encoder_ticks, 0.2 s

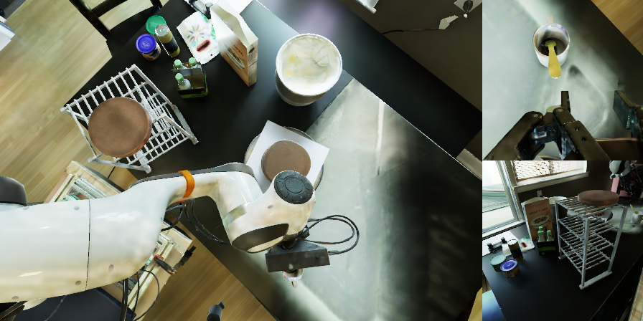R joints -29 25 -21 -105 -25 124 -74, 336 -540 264, -39 -30 -87, -65 76 3, 50. Camera 430 -375 968, 7 9 -99, 54 -84 -4
1714,2328,1804,850,1760,3456,1203,50

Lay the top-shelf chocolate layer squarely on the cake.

1747,2247,1820,783,1837,3375,1317,50
